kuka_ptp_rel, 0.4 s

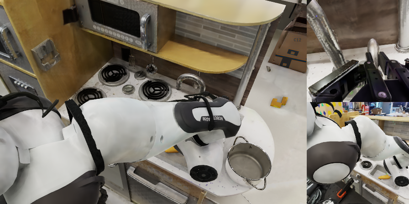R joints -28 93 12 -42 106 144 53, 831 -238 129, 92 24 -32, 18 -96 -22, 18. Camera 220 -361 832, 56 34 -76, 52 -85 0

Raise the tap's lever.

PTP_REL {A1 -1.93, A2 4.11, A3 2.17, A4 2.76, A5 1.78, A6 -6.33, A7 -4.99}
GRIP(0.0)
